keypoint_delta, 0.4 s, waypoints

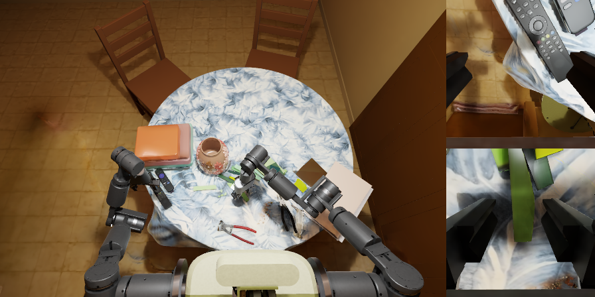R 73 1207 360, 0 100 0, 83 0 56, 41. L -377 1115 358, -2 100 -4, 100 2 5, 78. Camera 1236, -2 89 45, 100 2 0

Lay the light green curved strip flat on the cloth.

R508514500496500497504500501 L500500500
